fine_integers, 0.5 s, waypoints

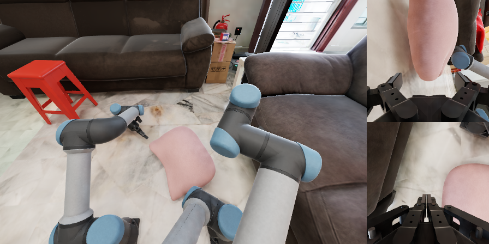R 268 -294 413, 17 -20 -96, -37 89 -25, 1. L 562 188 96, -64 -74 -20, -33 3 94, 85. Camera -70 -55 914, 68 -4 -74, -7 -100 -1
26835,-29417,41272,-5992,29295,-3485,127,56224,18817,9563,15745,-8451,-3262,8468

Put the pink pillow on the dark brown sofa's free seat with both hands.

26840,-29421,41261,-5991,29297,-3480,40,52476,13896,7643,15407,-8187,-3312,8478
